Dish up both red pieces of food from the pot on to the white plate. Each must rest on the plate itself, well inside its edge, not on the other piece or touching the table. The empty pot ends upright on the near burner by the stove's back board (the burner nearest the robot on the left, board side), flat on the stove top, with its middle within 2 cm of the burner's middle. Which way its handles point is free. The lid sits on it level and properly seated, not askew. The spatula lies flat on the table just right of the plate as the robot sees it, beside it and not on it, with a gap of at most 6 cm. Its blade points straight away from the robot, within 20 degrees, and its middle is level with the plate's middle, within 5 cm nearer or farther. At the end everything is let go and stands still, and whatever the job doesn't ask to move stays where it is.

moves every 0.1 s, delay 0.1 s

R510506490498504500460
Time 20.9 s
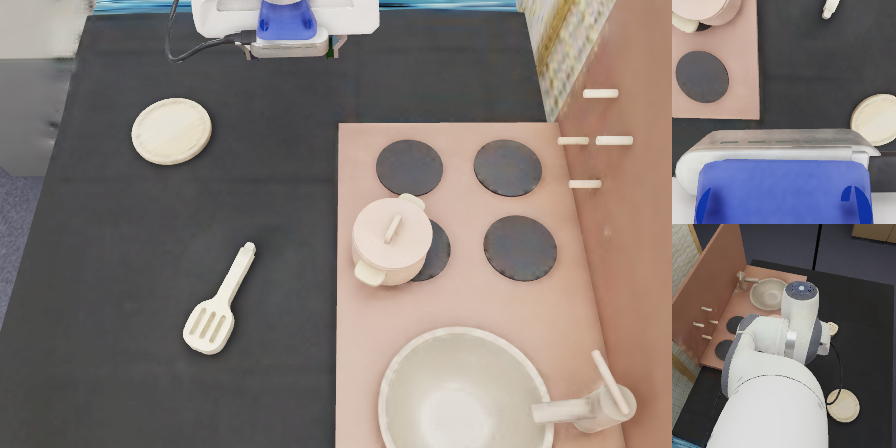C562 R484628375500600503400500500080e476522478

R519512480497508501460
R526516473496510501471
R532519466496512501489
R533520462495513502500
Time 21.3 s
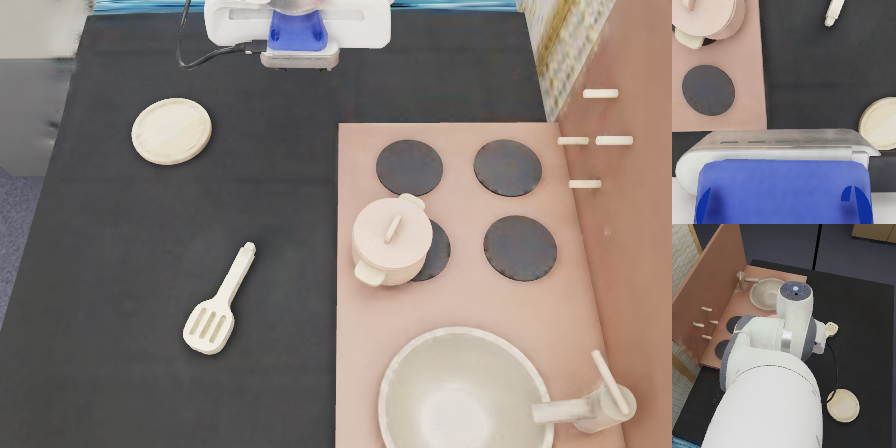C562 R489631371500600499400500508037e478523474

R531519462496512502500
R531520461496512502500
R531520460495513502500
R530519461495513502500
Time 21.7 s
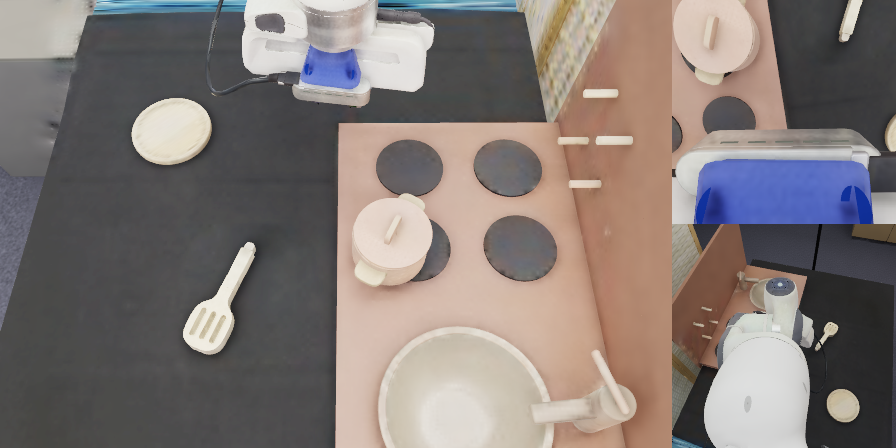C562 R498637361499600494402500520036e480525463

R530519461495513502500
R530519461495513502500
R529518462495512502500
R522513470496509501500
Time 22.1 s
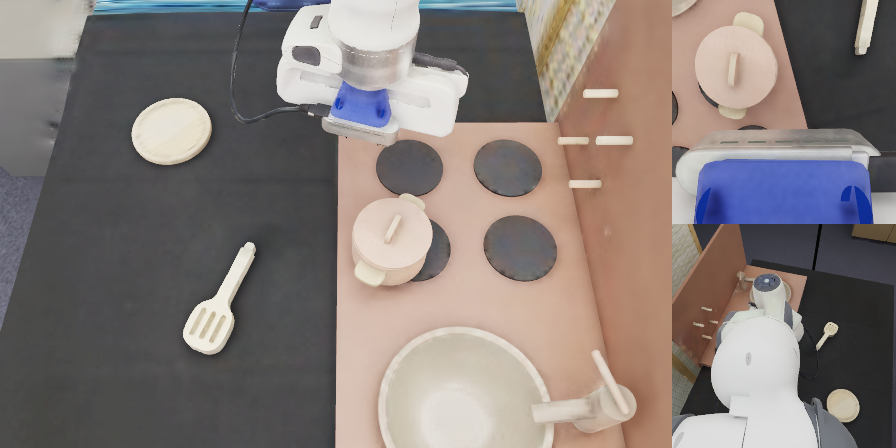C562 R507642352496599490405500532036e483529453

R518512474497508501500
R515509477497507501500
R513508478497506501500
R512507480497506502500
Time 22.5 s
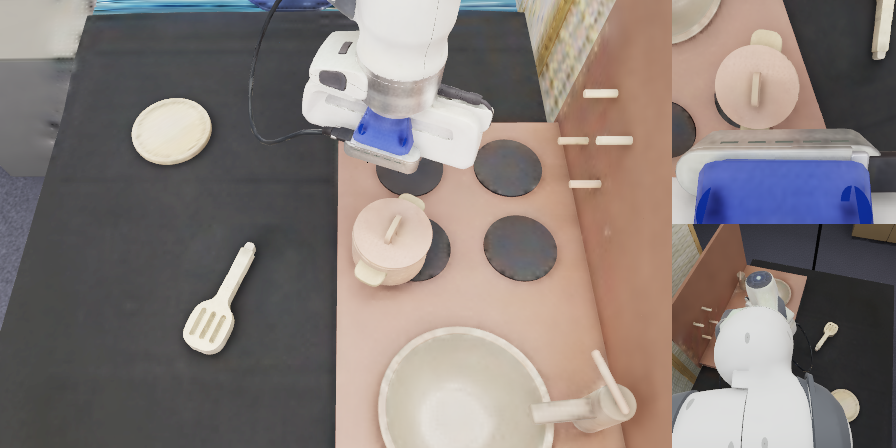C562 R512646346495599488408501538036e485532447

R510506483497505502500
R508505485498504502500
R507505486498504501500
R506504487498504501500
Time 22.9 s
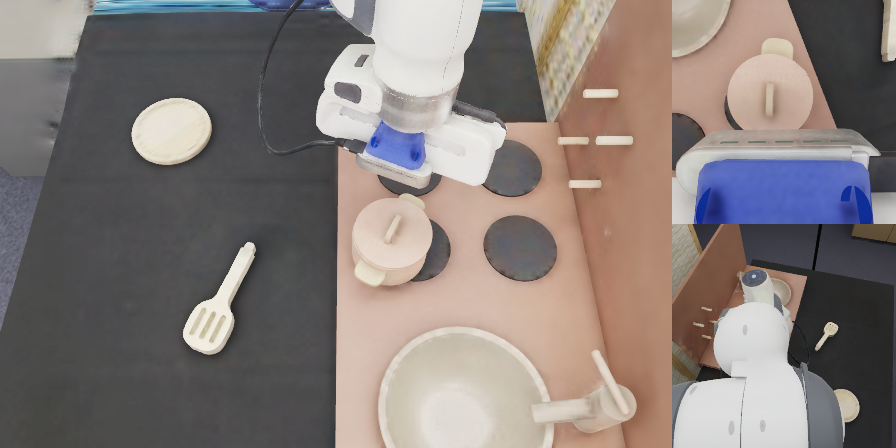C562 R515647343494599487409501542036e487535444

R506504487498504501500
R506503488498503502500
R504502490498502502500
R502502492
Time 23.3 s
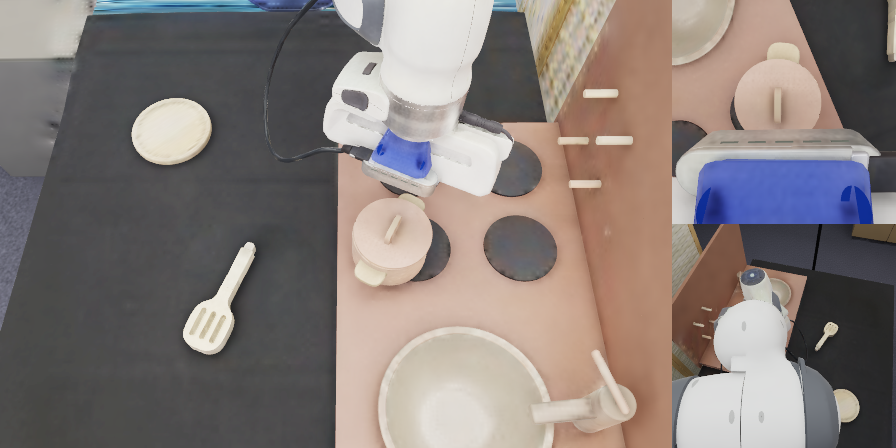C562 R517648341494599486410501545036e488536442

R501501494
R500500494
R500500495
R500499495
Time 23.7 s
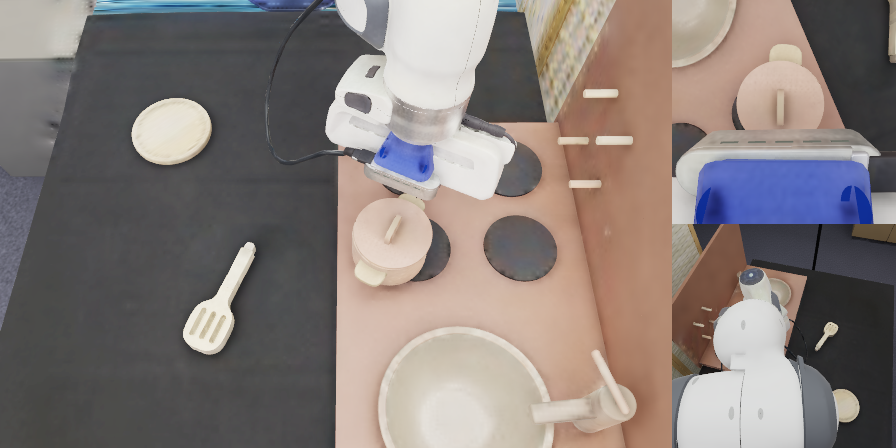C562 R517649340493599485411501545036e488536441

R500500496
R500500497
hold
hold
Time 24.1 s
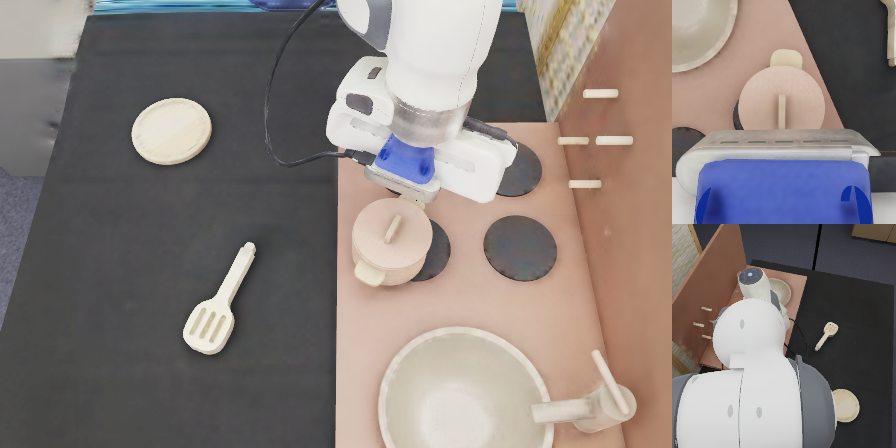C562 R517649339492599485411500545036e489537441

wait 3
R497510495
R495518490500501500500
R494524486
R495520487
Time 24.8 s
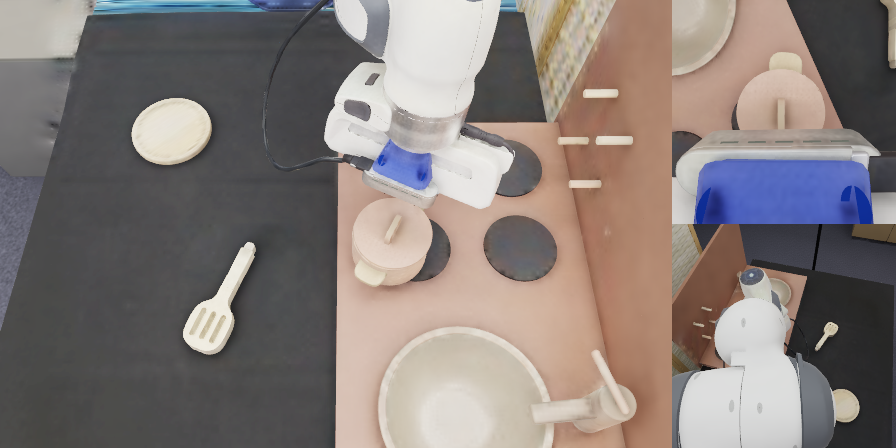C562 R516652338492598485411500546036e489538439

R497519489
R498516491
R498514492
R498512493
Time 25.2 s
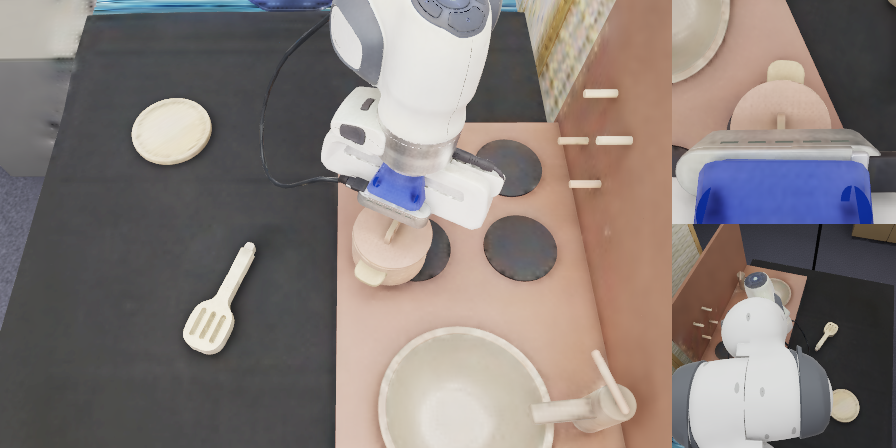C562 R515657335492598485411500546036e490542435

R498510494
R498509495
R498509495
R497509495500501499500
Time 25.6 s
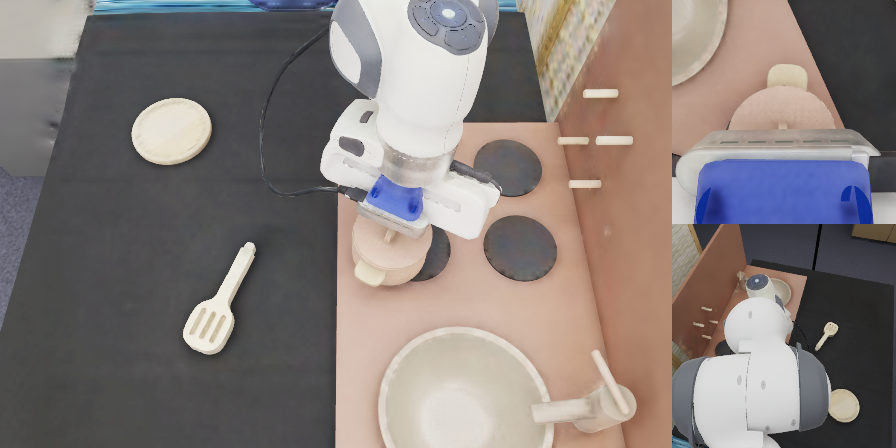C562 R515660334492598485411500546036e490544433

R498507496
R498505497
R499502498
R499501498
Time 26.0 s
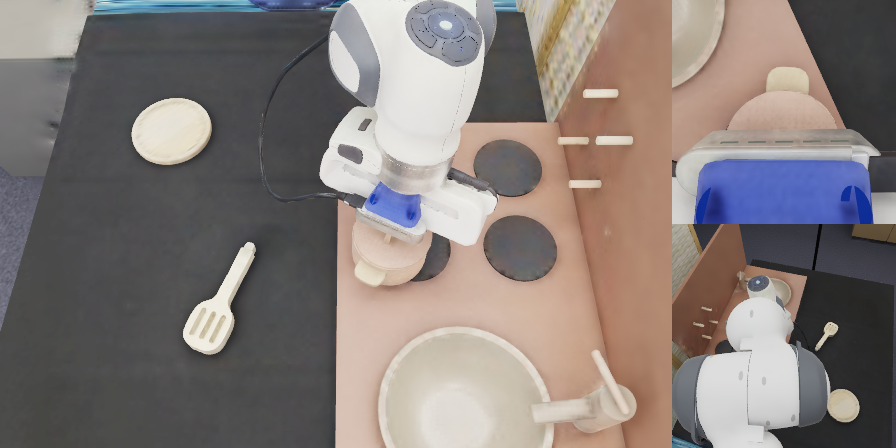C562 R514662333492598485412500547036e491545432

hold
hold
hold
hold
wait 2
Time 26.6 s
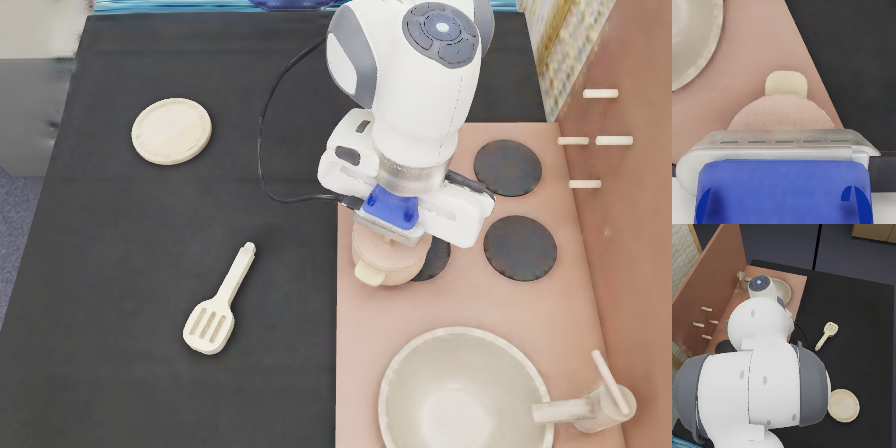C562 R513662333492598485412500547036e490545431

R502500501
hold
hold
hold
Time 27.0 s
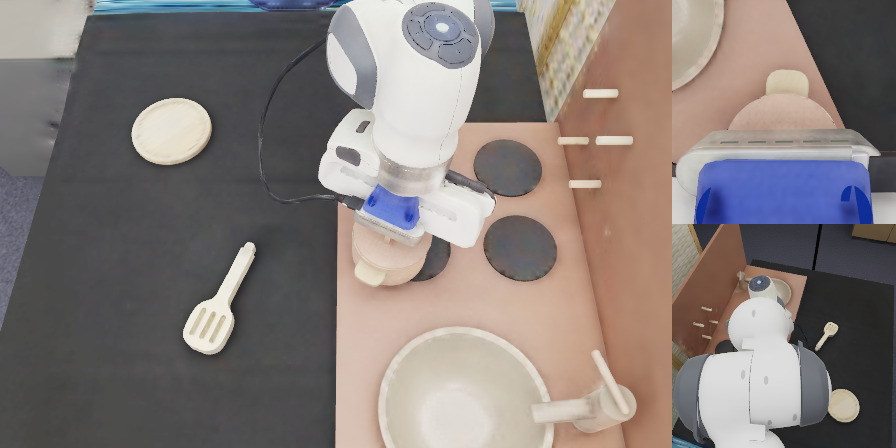C562 R514662333492599485412500547036e490545431

hold
hold
R500499500500500500464
R500499500500500500464
R500500501500500500479
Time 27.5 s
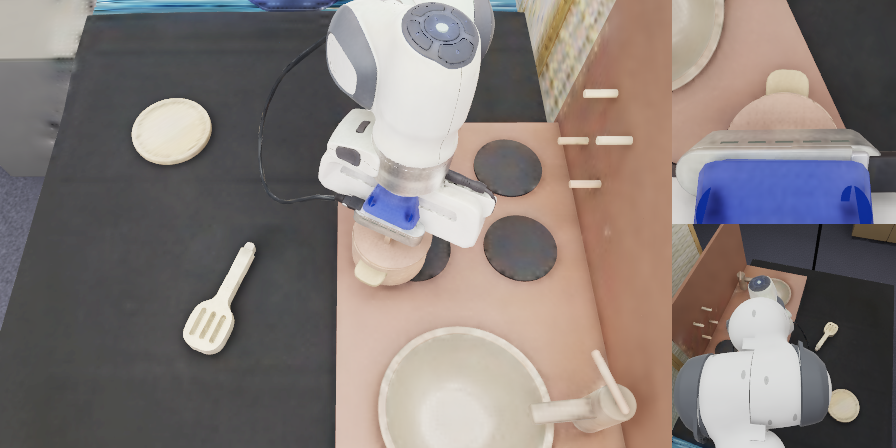C562 R514662333492599485412500547007e490545431

R500500501500500500493
R500500501500500500493
R500500501500500500493
R500490504
R500480508
R501476522
R501474537
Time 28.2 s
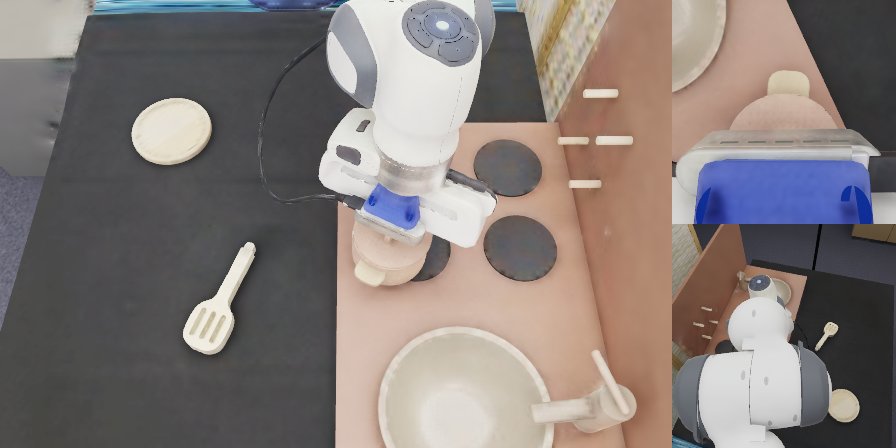C562 R514660333493598484412501547007e490543433

R500479537
R500485546
R499490551
R500493557
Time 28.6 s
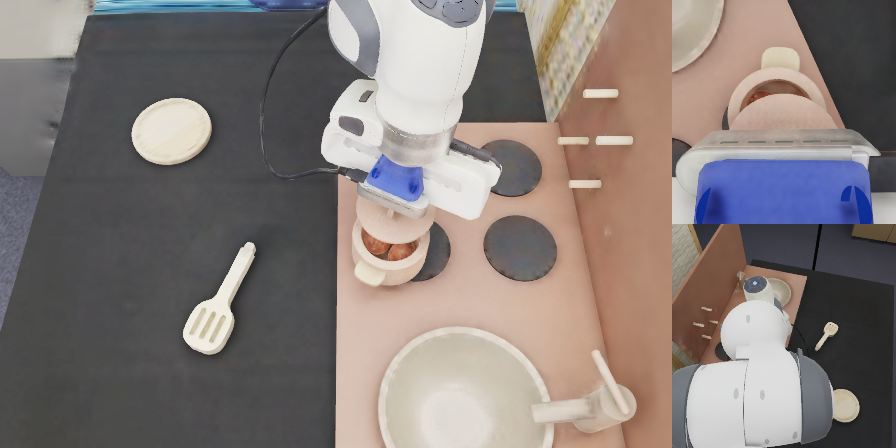C562 R515657342493599485412501547007e489539439

R499494547
R498496547
R497499548
R497501546
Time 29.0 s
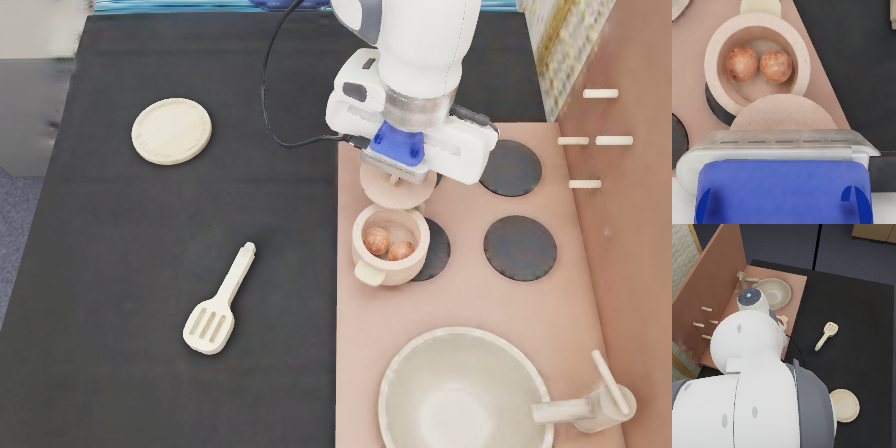C562 R517658354494599486412501547007e489535444

R496512541
R496519534
R495518524
R496520514
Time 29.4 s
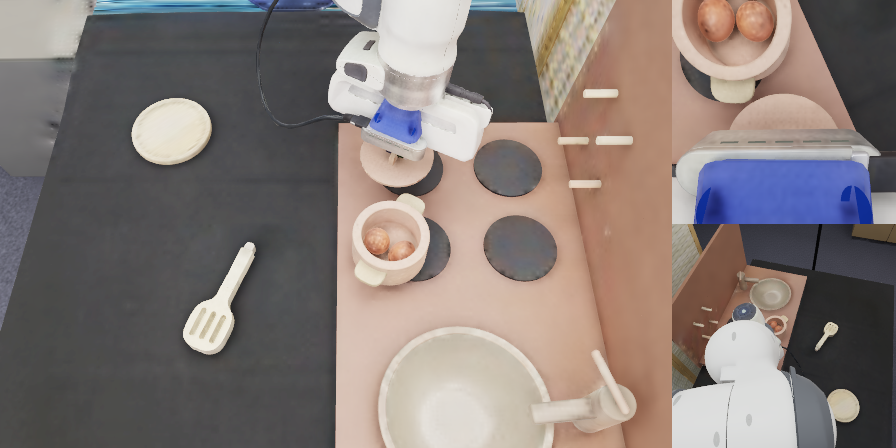C562 R517663364493599486412501547007e489533446

R497520505
R498521501
R498520499
R499516498
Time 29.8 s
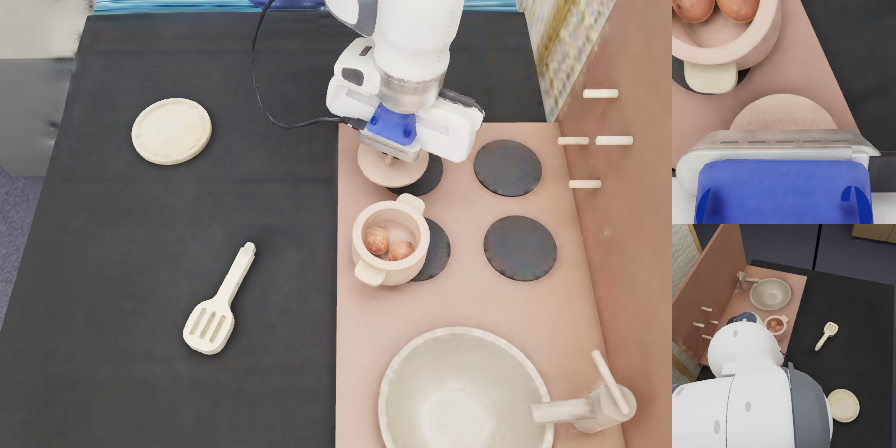C562 R516669366494599486412501547007e490535444

R499512497
R500510496
R500509496
R500510496
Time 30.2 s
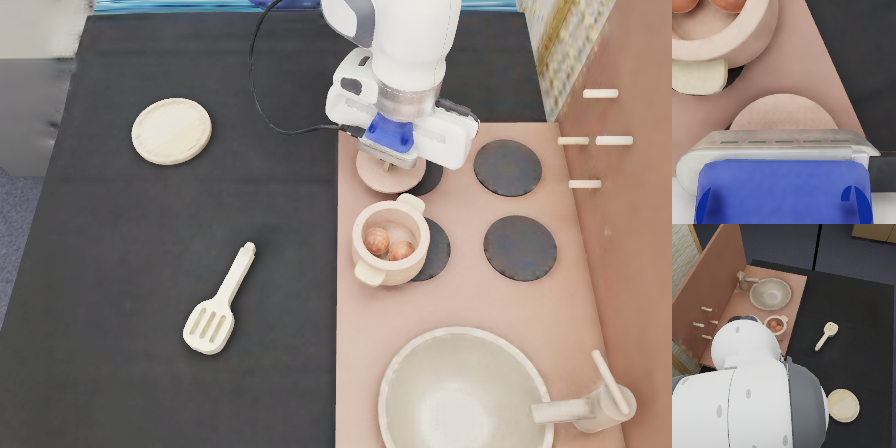C562 R516673366494599486412501547007e491537441

R500507497
R500507497
R500506497
R500504497
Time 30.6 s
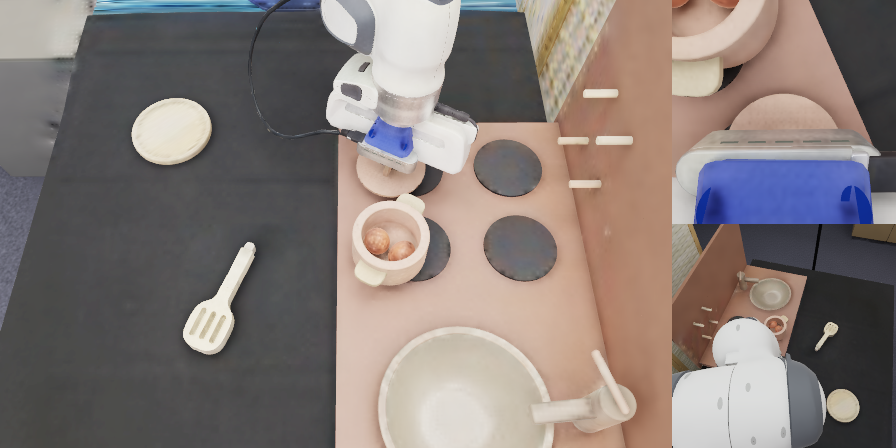C562 R516675366494599486412501547007e492538440

R500503497
R500501497
R500501497
R499500498
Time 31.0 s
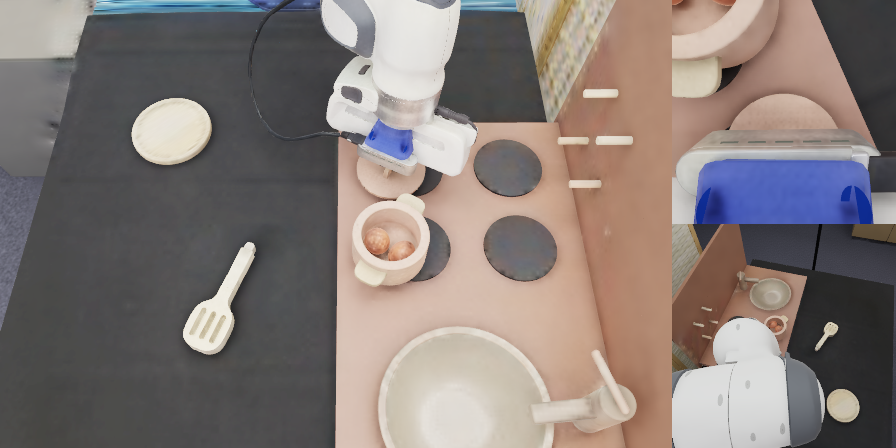C562 R516676366494599486412501547007e492539439

R499500498
hold
hold
hold
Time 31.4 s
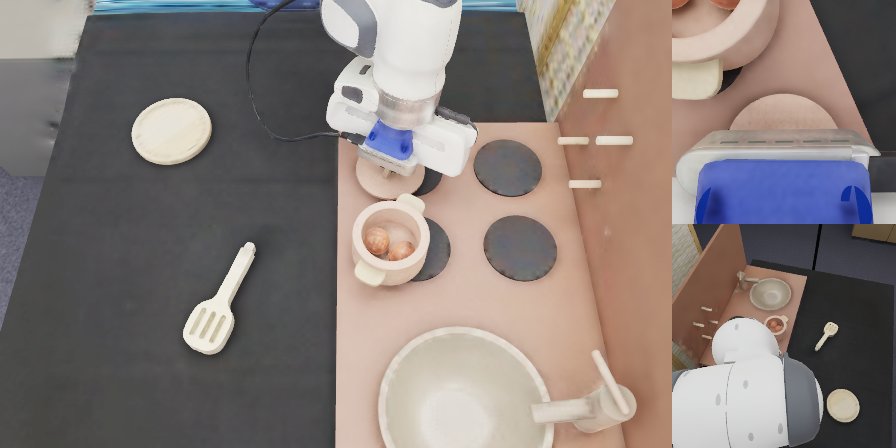C562 R516676365492599485412500547007e493539439

hold
hold
hold
R500500500500500500540
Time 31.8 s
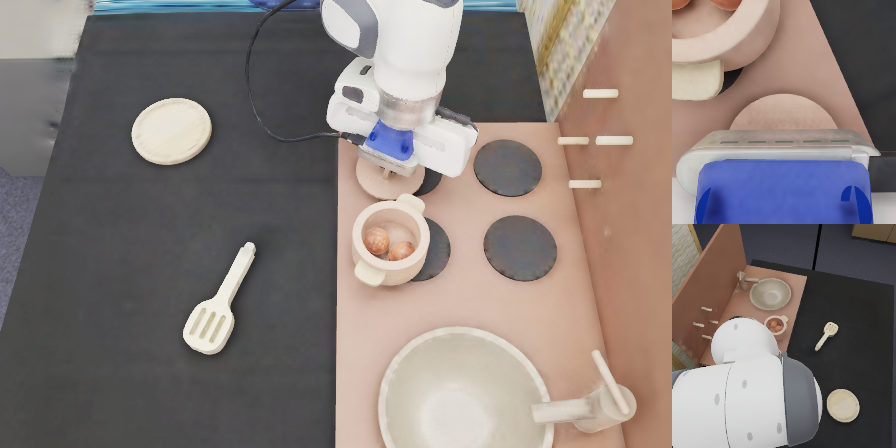C562 R516676365492598485412500547007e493539439

R500500500500500500540
R501489498499500500540
R502479497499500501523
R505470491495501503509
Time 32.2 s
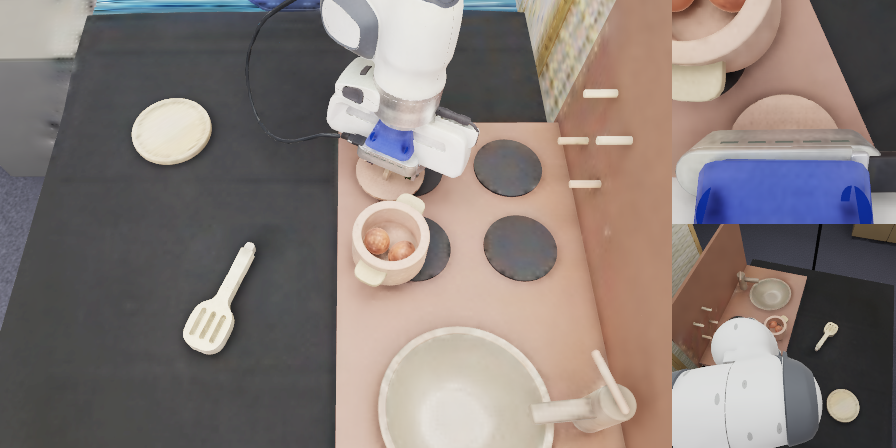C562 R516675364493598484412501547057e493538440

R507463487492501505500
R509464483489502508500
R510470482488503509500
R509477483489503509500
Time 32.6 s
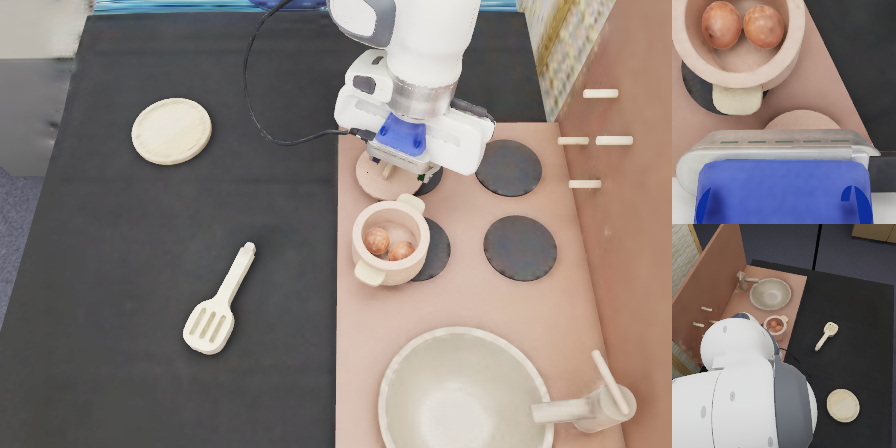C562 R519666358488595472412502547059e495537443

R505485489493503507500
R503490490494503506500
R502494490494503505500
R501496489494503505500
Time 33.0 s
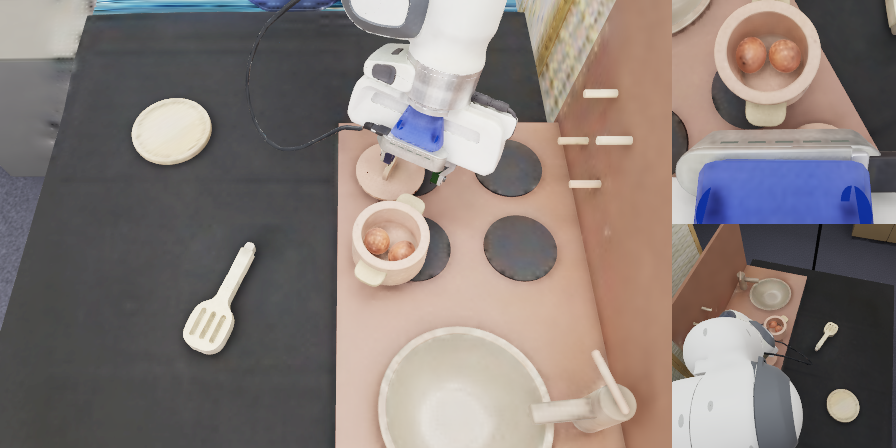C562 R522662354482592464413502549059e499537446

R502498490495502505500
R503499490496502505500
R503499490496502505500
R502499490496502505500
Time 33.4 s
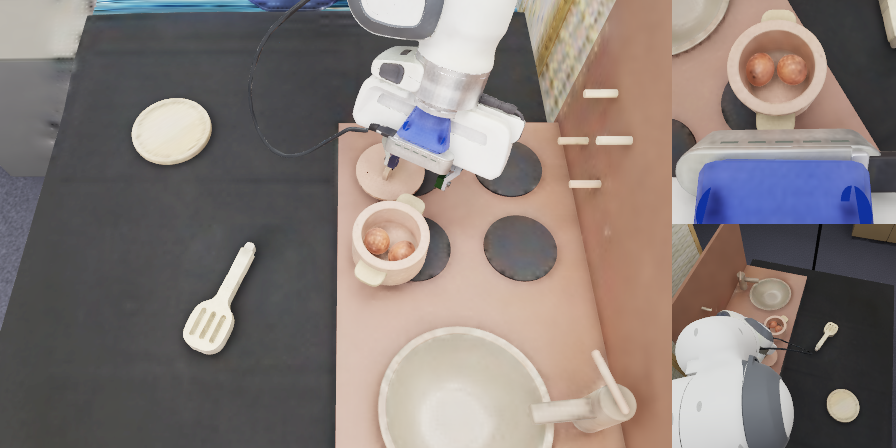C562 R523661351479589459413503550059e502537446

R501499492496502505500
R500500495498502504500
R499501497499501503500
R498501499
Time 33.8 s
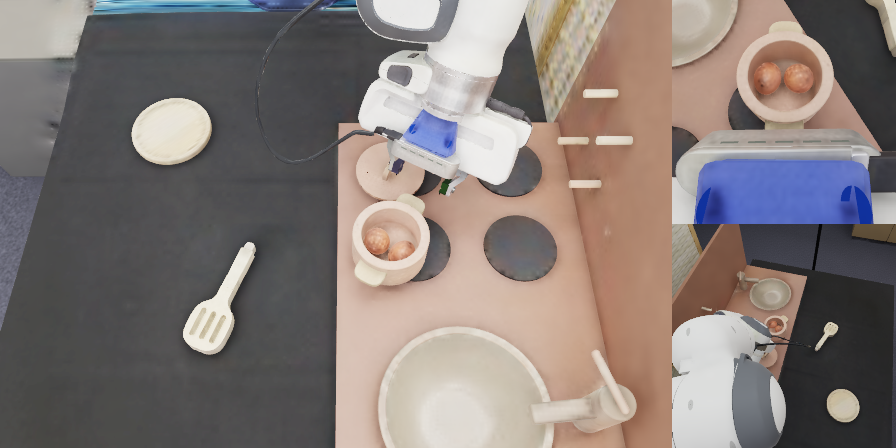C562 R524661349477587457414502550059e504538446

R497500499
R497500500
hold
hold
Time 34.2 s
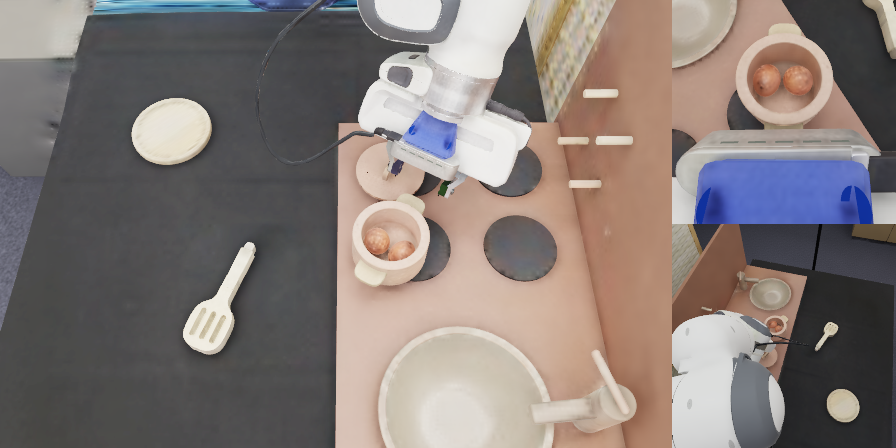C562 R523661349476587457414501551059e504539445

hold
hold
R498507497
R497512494
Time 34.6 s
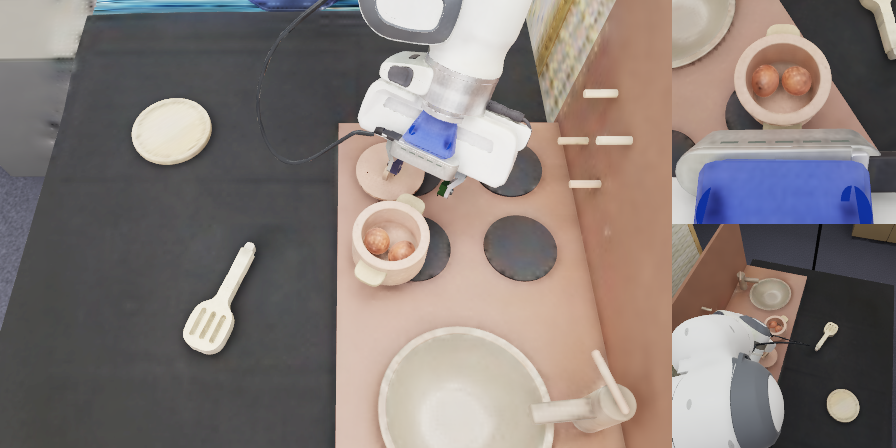C562 R523661349475587457414501551059e504539445

R496516492
R496517491
R497516491
R498514491
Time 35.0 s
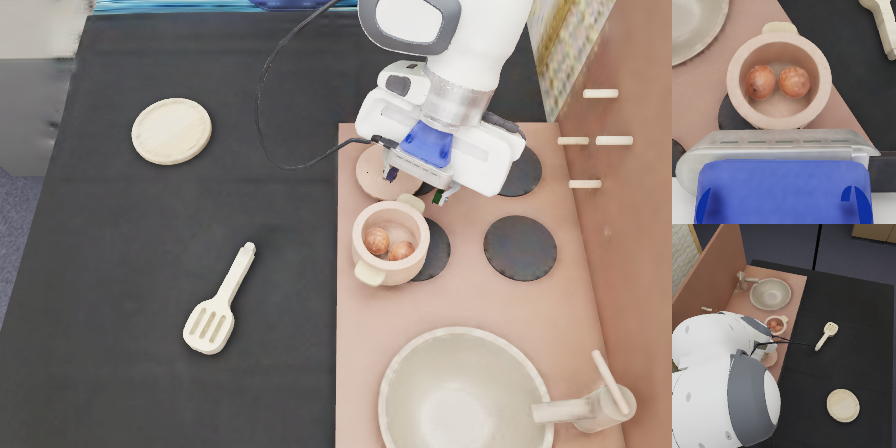C562 R522665348473586457414499552059e506541443

R499512492
R499511492
R498510492
R498509493e507508494
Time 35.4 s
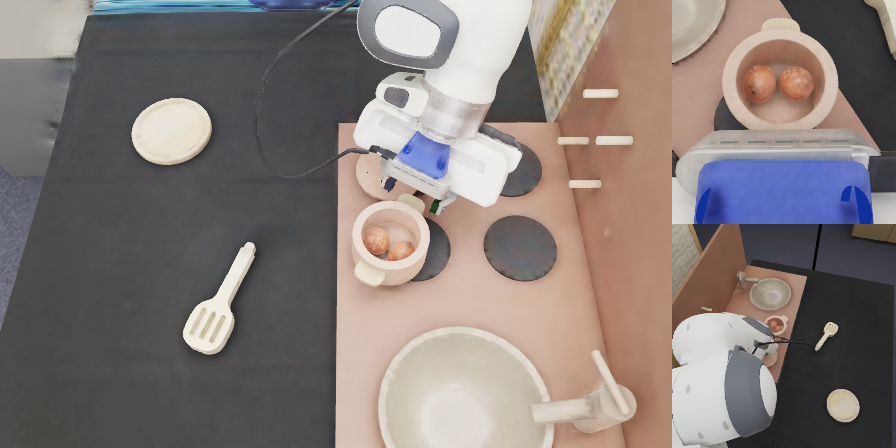C562 R521668346473586457414498552059e508543441

R499506495e506506496
R500504497
R502503499
R503502499
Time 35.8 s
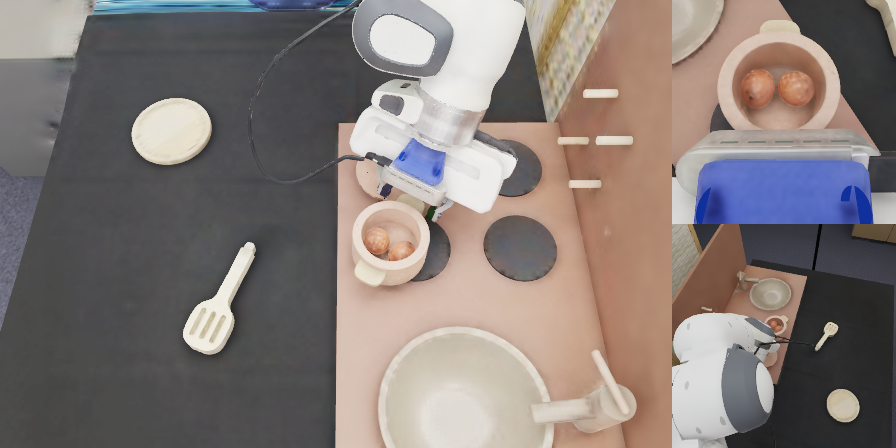C562 R520669345473586457414499551059e509545440

R503502499
hold
hold
hold
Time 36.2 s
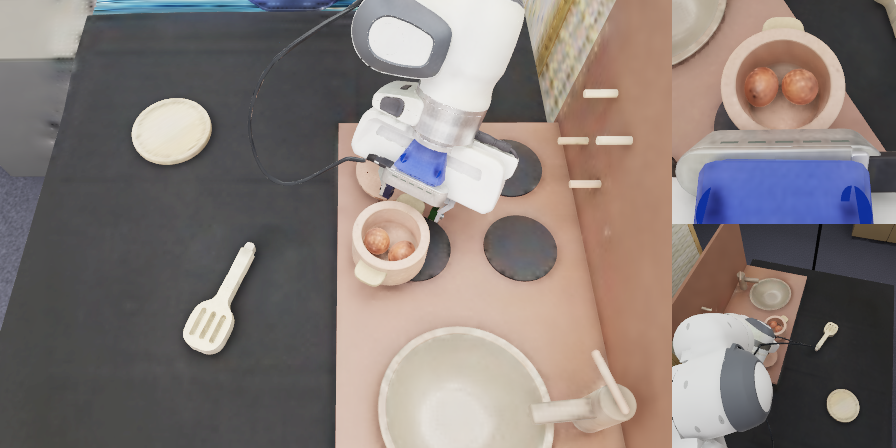C562 R521670345475587457414501551059e509545440

hold
hold
hold
R499499501500500500460
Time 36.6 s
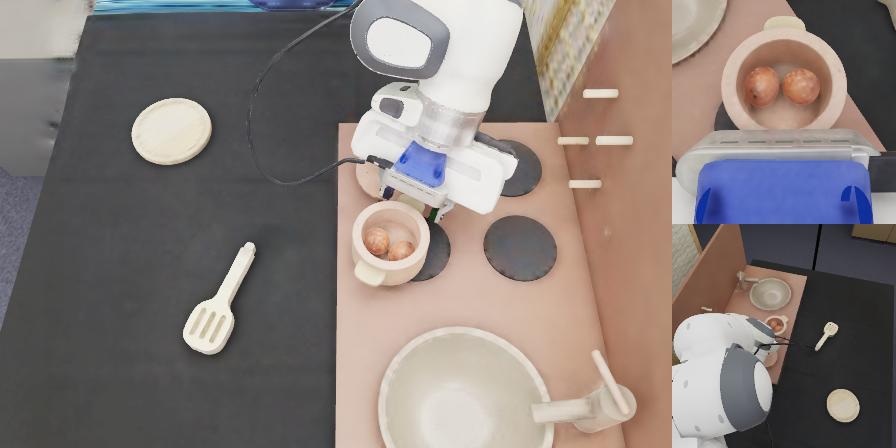C562 R521670345475587457414501551059e509545440

R499499501500500500460
R499499501500501500460
R499499501500501500461
R499499501500500500461
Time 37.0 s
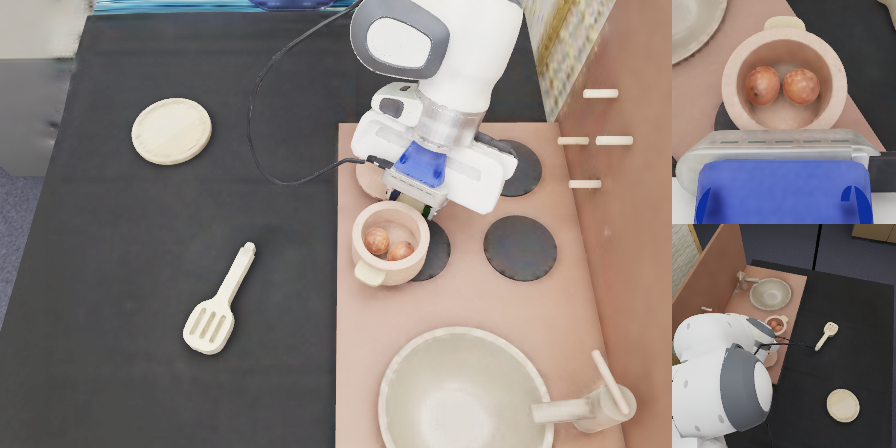C562 R521670345475587457414501551039e509545440

R499499501500500500461
R499484501
R499469501
R496459502503501499490
R492451504505502497490
R485455508511502494490
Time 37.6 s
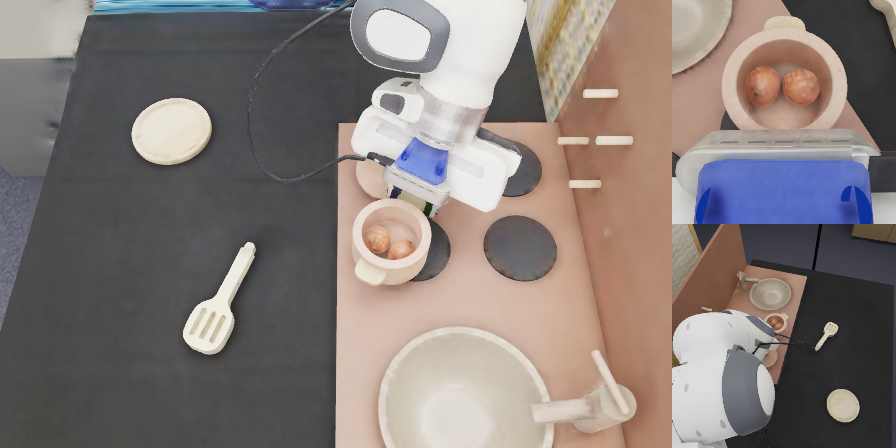C562 R521664344476587458414501552039e506542442

R478461512515502491490
R472469514519503489490
R469475515520503487490
R469478515521502487490
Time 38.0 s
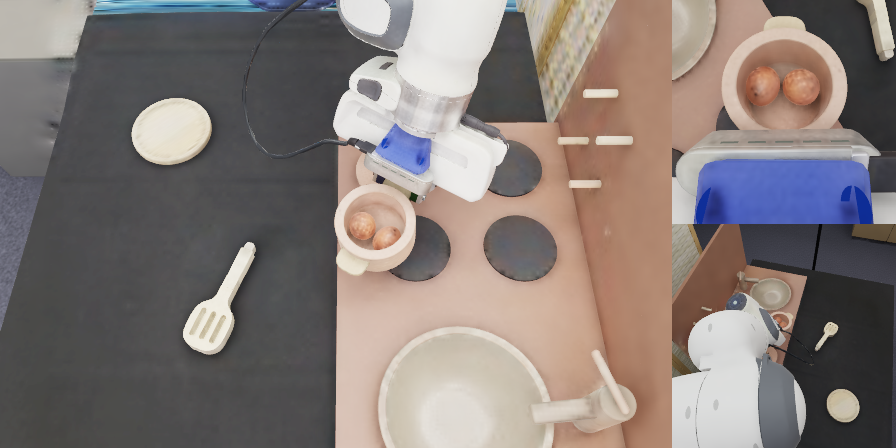C562 R513656345484595475417501556039e495537444

R470479515521502486490
R469481520519499486490
R467481523517496485490
R477483518511495489490
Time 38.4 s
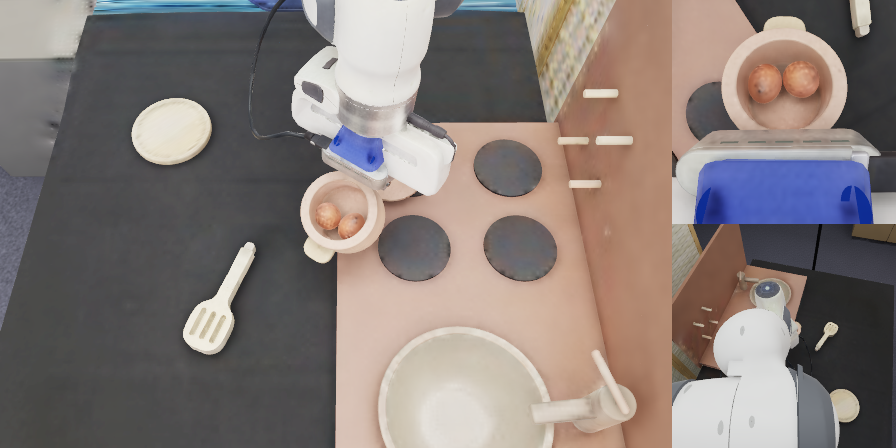C562 R503654350498600495418501557039e487534445

R476486523507493490490
R476489528505491490490
R473490534504490490490
R469490537504489489490
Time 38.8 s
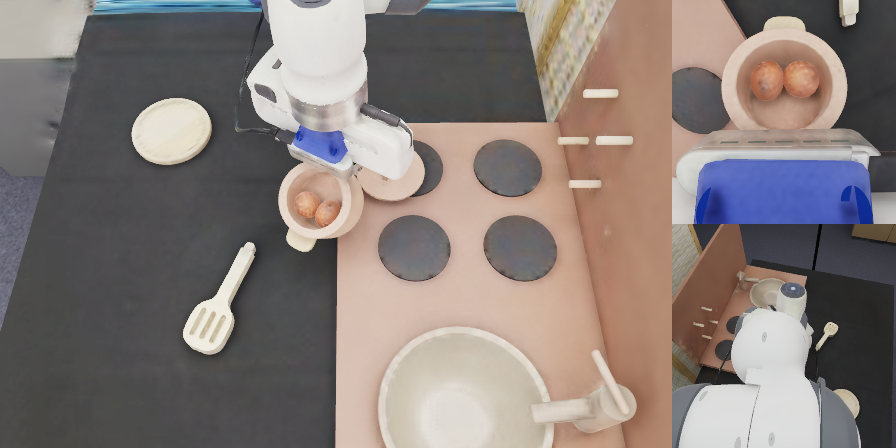C562 R494654356509600502414506550039e482532448

R466489538503488489490
R466488539502488488490
R477487530501491491490
R477488530501491491490
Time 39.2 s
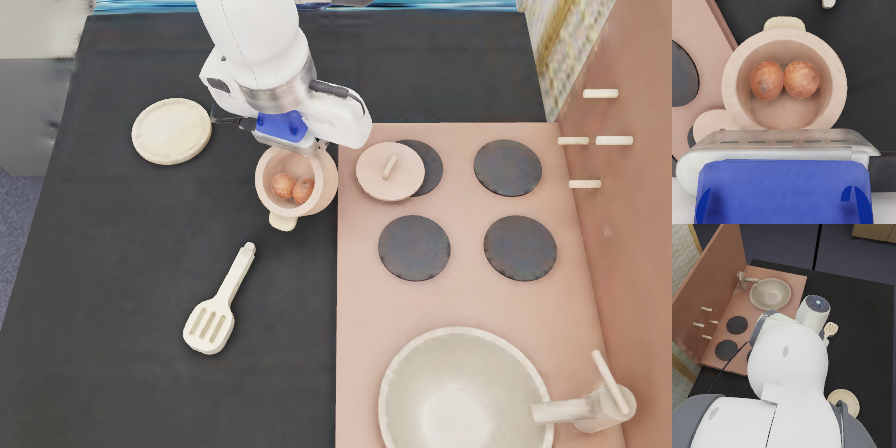C562 R483654365519598507410515541039e478529452

R476488531502490491490
R471489534502489489490
R476489527501492492490
R474489527501492491490
